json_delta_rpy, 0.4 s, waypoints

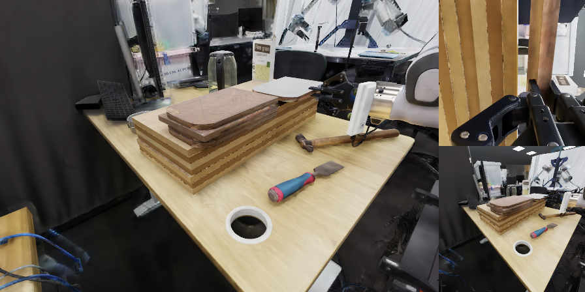R 523 -131 153, 99 11 -4, 4 -2 100, 15. Camera 164 513 357, 70 -51 -50, -61 -79 -4

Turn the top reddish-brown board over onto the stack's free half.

{"arm": {"position": {"x": 25.1, "y": -8.0, "z": -14.3}, "rotation": {"roll": -1.1, "pitch": -2.1, "yaw": -0.3}, "grip": 0.00}}
